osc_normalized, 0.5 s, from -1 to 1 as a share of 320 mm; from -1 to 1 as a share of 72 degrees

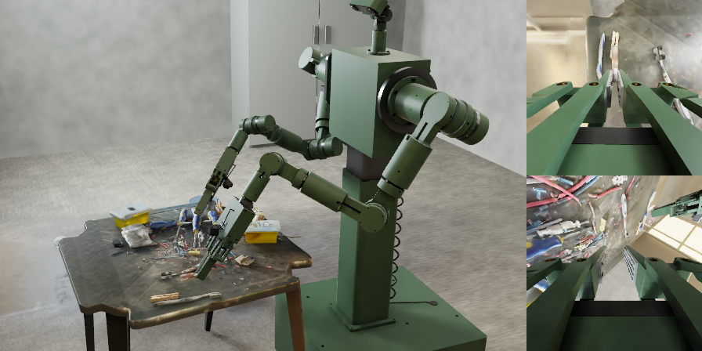R 574 -26 118, 63 54 -55, 1 71 71, 27. L 647 261 59, 57 0 -82, 0 -100 0, 8. Camera 992 1674 860, -32 -88 -34, -94 34 0

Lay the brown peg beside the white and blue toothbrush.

[0.000, 0.000, 0.000, 0.000, 0.000, 0.000, 0.35, 0.001, 0.001, -0.047, 0.000, 0.000, 0.000, 0.95]
